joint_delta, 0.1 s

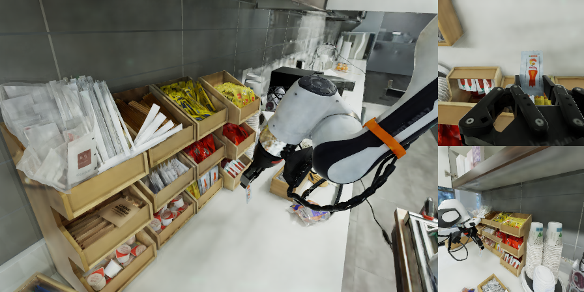R joints 86 18 -71 -140 -3 166 29, 560 103 145, 38 -18 -91, 17 98 -13, 39. Camera 371 656 557, 41 -78 -47, -87 -49 5

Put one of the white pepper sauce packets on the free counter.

R550451475510491388498461
